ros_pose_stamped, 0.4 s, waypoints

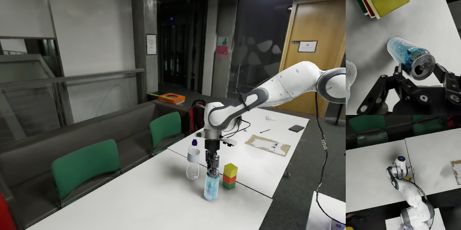R 568 99 159, -23 28 -93, -69 62 36, 66. Camera 217 803 748, 61 -71 -35, -75 -66 1
pose: {position: {x: 0.5682, y: 0.0987, z: 0.1593}, orientation: {x: 0.395, y: -0.900, z: -0.179, w: 0.048}}
gripper: {position: 0.0660}

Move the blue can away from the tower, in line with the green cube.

pose: {position: {x: 0.5742, y: 0.0948, z: 0.1561}, orientation: {x: 0.393, y: -0.896, z: -0.200, w: 0.054}}
gripper: {position: 0.0650}
